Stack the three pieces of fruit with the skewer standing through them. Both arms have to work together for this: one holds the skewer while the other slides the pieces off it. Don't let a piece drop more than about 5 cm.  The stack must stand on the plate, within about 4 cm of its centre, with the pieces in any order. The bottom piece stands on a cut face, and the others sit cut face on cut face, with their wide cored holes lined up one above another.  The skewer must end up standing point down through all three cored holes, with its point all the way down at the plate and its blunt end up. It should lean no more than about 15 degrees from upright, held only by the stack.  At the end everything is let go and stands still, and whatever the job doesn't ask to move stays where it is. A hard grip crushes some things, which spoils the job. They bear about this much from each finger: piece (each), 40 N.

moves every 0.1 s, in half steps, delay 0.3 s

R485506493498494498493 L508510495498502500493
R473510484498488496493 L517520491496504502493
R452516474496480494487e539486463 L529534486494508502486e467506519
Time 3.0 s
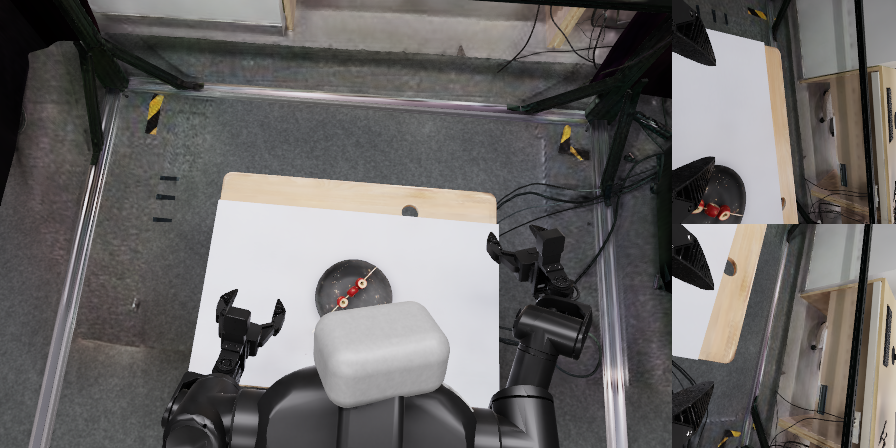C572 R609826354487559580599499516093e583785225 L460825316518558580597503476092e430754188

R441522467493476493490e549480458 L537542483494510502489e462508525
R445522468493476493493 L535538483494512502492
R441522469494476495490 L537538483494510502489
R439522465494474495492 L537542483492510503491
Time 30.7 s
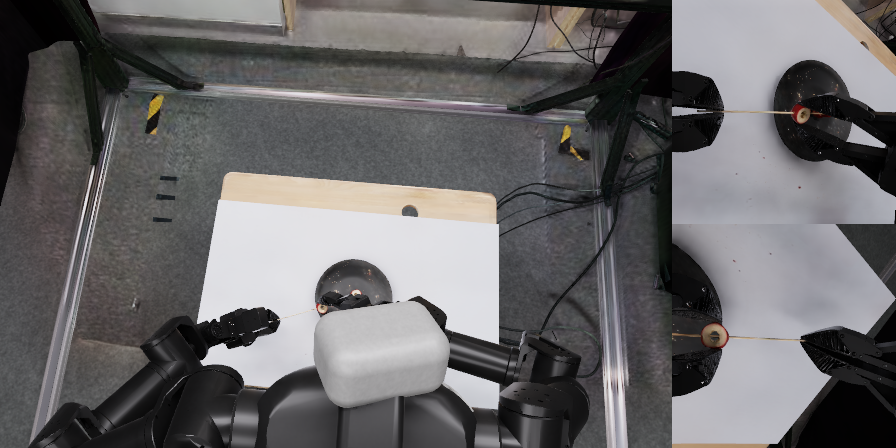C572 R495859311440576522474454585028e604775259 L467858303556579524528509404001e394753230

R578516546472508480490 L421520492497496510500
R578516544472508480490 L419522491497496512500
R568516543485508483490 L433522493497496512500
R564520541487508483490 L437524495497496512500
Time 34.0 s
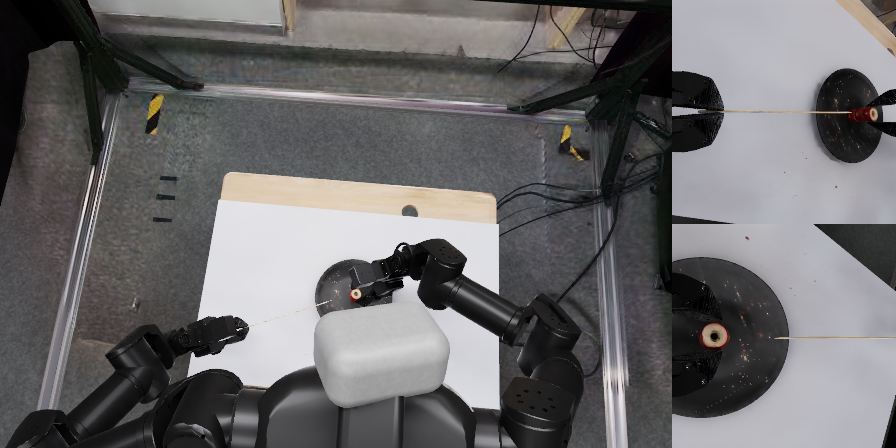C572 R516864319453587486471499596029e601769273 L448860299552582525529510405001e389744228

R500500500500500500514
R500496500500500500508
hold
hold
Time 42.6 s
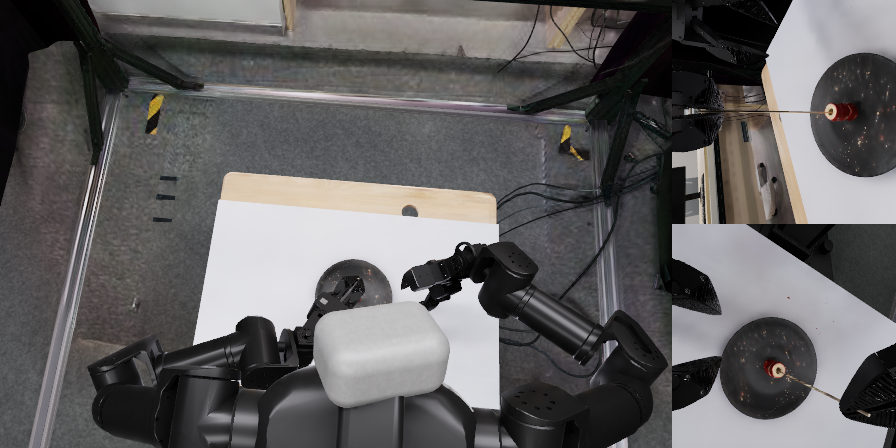C572 R546841312456589486471500596045e627753260 L518819321547560565419500559001e406769257

L502500498500500500540
L502500498500500500540
L500500498500500500540
L500500500500500500535
L493484493500500500533
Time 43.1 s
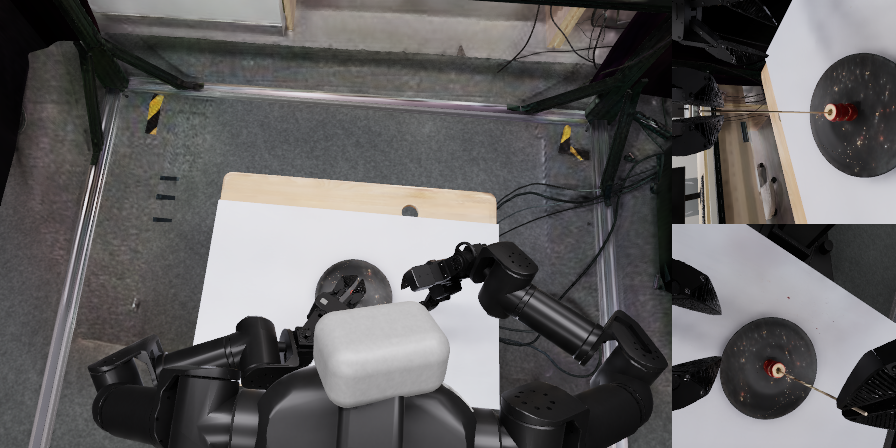C572 R546841312456589486471500596045e627753260 L518820321547560565419500559016e406769257

L487466483500500500524
L480446474502500500514
L475434470502500500505
L475430466
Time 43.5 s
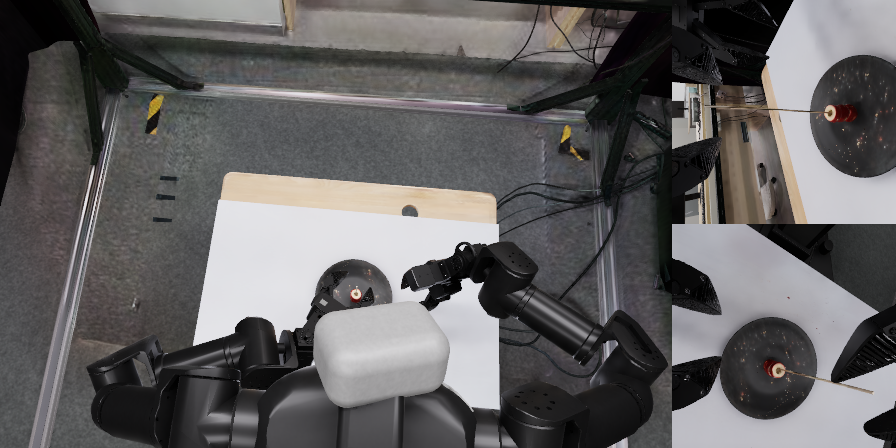C572 R546841312456589486471500596045e627753260 L518818319547560565419501559061e405768257

L475428468
L484456481
L496484494
hold
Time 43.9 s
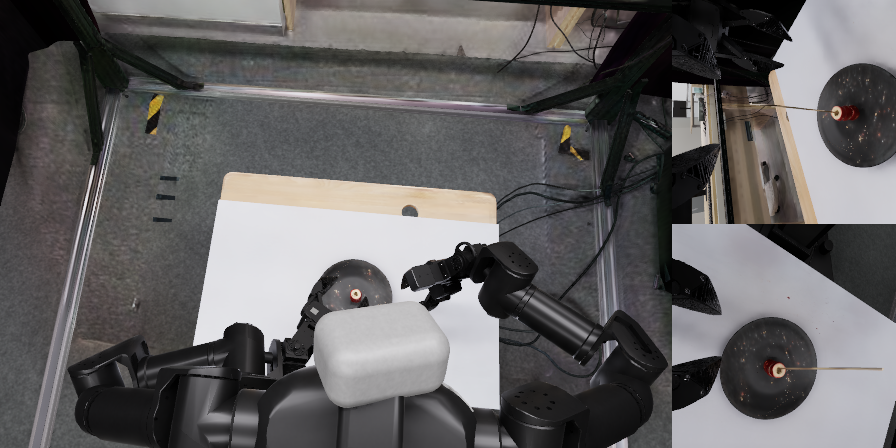C572 R546841312456589486471500596045e627753260 L513805313547560565419500558069e399762256

hold
hold
hold
hold
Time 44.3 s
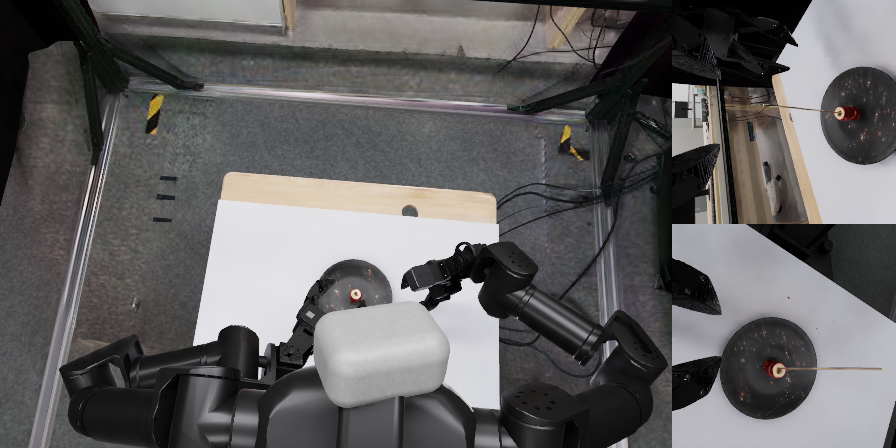C572 R546841312456589486471500596045e627753260 L512802311547559565419500559069e397760256

hold
hold
hold
hold
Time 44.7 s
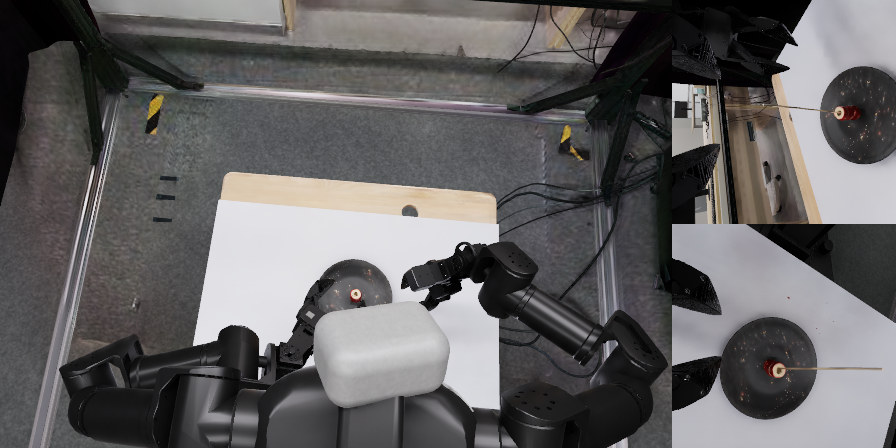C572 R546841312456589486471500596045e627753260 L512802311547559565419500559069e397760256

hold
hold
hold
hold
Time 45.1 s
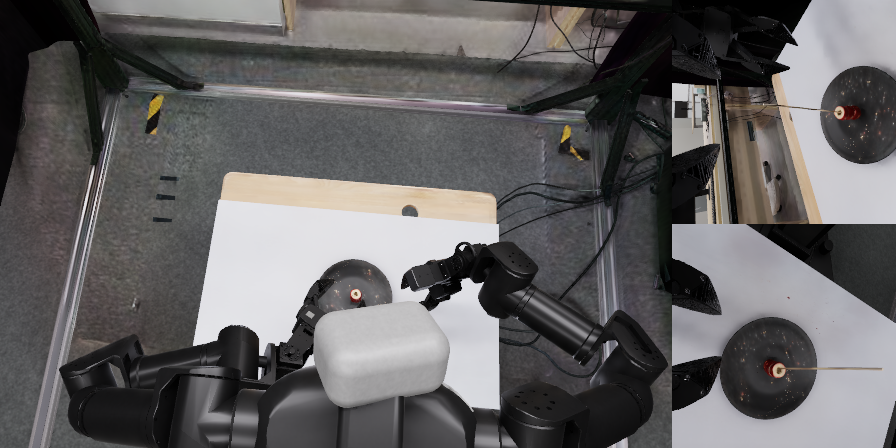C572 R546841312456589486471500596045e627753260 L512802311547559565419500559069e397760256

done
